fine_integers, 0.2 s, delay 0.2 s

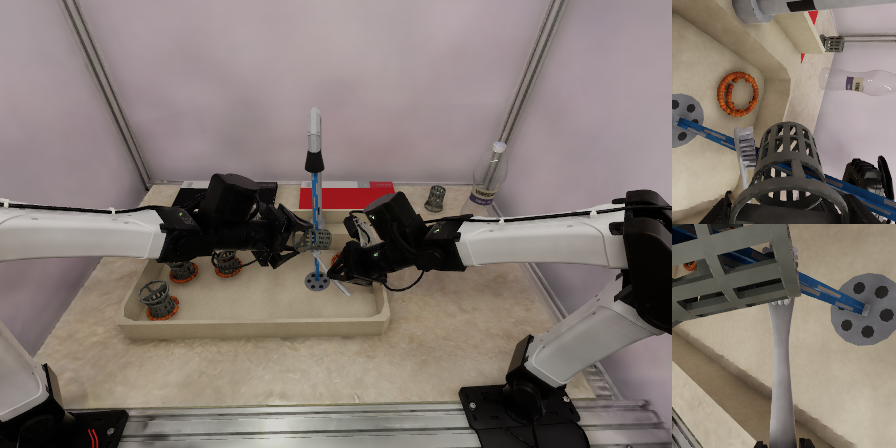R 224 -76 129, 29 69 -66, 26 -72 -64, 12. L 285 -8 174, 43 -74 -51, 26 -44 86, 58. Camera -199 -35 638, 75 -7 -66, -7 -100 2
22373,-7622,12866,-23344,-1775,-4820,1222,28459,-838,17404,20527,5580,3169,5816

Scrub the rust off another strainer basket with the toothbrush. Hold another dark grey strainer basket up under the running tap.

22292,-7893,13441,-23265,-1445,-4805,0,28569,-795,17440,20523,5581,3201,1758
